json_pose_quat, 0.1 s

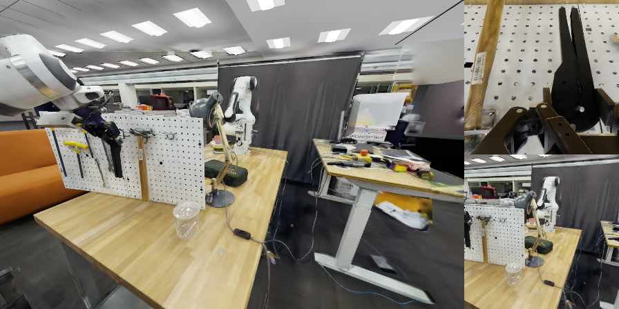R 528 290 303, 50 10 -86, -27 96 -5, 49. Camera 244 -422 451, 83 46 -30, 49 -87 2
{"arm": {"position": [0.528, 0.290, 0.303], "rotation": [0.264, -0.136, 0.955, 0.014], "gripper": 0.049}}

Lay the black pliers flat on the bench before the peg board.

{"arm": {"position": [0.510, 0.286, 0.312], "rotation": [0.230, -0.137, 0.963, 0.009], "gripper": 0.009}}
